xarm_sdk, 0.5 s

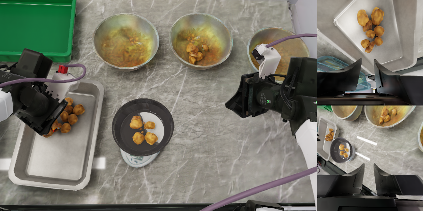R 293 -260 161, 54 48 -69, 38 -87 -31, 29. L 256 230 69, 12 -10 -99, -61 -79 0, 38. Camera 3 -10 848, 37 -8 -93, -2 -100 8
right.set_servo_cartesian([292.9, -259.7, 161.2, -155.8, -41.0, 7.1])
right.set_gripper_position(305)
left.set_servo_cartesian([255.8, 229.5, 69.2, 180.0, -9.0, -37.6])
left.set_gripper_position(397)

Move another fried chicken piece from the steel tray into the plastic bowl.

right.set_servo_cartesian([292.7, -259.5, 161.2, -155.8, -41.0, 7.2])
right.set_gripper_position(309)
left.set_servo_cartesian([259.0, 228.8, 39.5, 180.2, -10.2, -40.6])
left.set_gripper_position(393)
